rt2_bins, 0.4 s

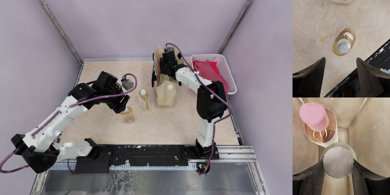R 513 -136 155, 80 2 -60, 2 -100 0, 47. L 210 134 230, 37 -38 -85, -73 -68 -1, 56. Camera -111 -22 854, 50 3 -86, 0 -100 -3

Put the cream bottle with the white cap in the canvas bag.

0 128 128 128 128 128 128 251 128 128 128 127 128 128 99
